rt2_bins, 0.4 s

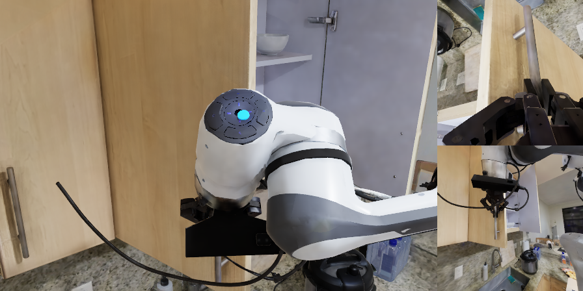R 328 250 770, 57 -31 -76, 49 87 1, 13. Camera -199 604 1144, 78 -53 -34, -56 -83 0

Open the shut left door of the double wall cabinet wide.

0 126 147 128 128 129 122 255
